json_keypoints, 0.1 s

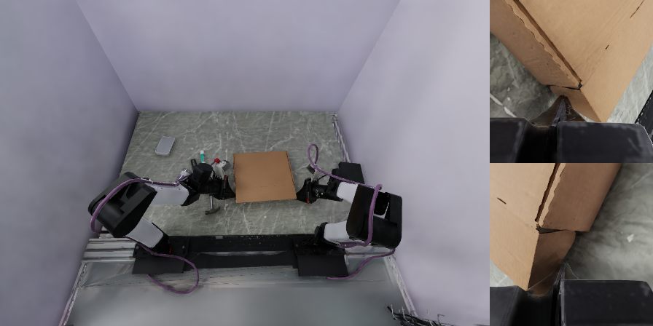R 206 -245 22, 39 71 -58, 44 -70 -55, 0. L 212 33 37, 27 -78 -56, -54 -61 58, 0. Camera -124 5 855, 52 -3 -86, -2 -100 2
{"right": {"points": [159.1, -329.8, 92.1, 201.9, -237.6, 27.4, 210.8, -251.7, 16.3]}, "left": {"points": [179.5, 127.3, 103.5, 207.0, 27.3, 42.3, 217.9, 39.4, 30.7]}}

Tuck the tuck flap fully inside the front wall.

{"right": {"points": [169.5, -331.6, 99.9, 217.6, -240.1, 38.2, 227.4, -254.2, 28.1]}, "left": {"points": [179.5, 127.3, 103.4, 207.0, 27.3, 42.2, 217.8, 39.4, 30.6]}}
